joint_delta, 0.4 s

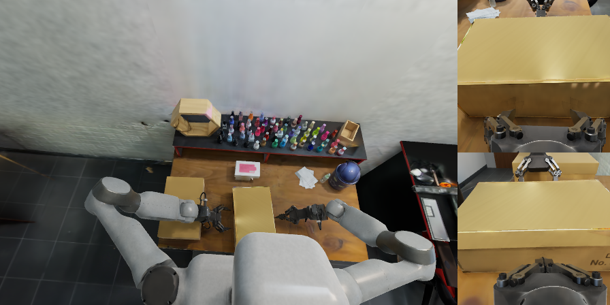R joints 10 19 -94 87 43 32 -45, 305 -201 64, -8 81 -58, 99 10 1, 0. L joints 155 43 -65 -111 -53 -3 0, 281 36 60, 7 -71 -70, -100 -9 0, 89. Camera 66 54 1296, 44 1 -90, 6 -100 2

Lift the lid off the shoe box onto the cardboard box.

R527465508533501474473500 L461477505466493521513500
